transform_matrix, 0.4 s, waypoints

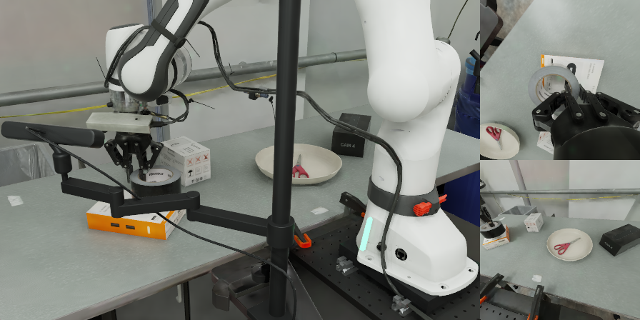R 483 323 109, -1 2 -100, 69 73 0, 23. Camera -486 691 601, 76 -51 -41, -56 -83 0
matrix: -0.727 0.686 -0.013 0.483 0.686 0.727 0.016 0.323 0.021 0.003 -1.000 0.109; gripper: 0.023

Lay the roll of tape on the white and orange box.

matrix: -0.726 0.687 -0.005 0.498 0.687 0.726 -0.008 0.353 -0.002 -0.009 -1.000 0.097; gripper: 0.000
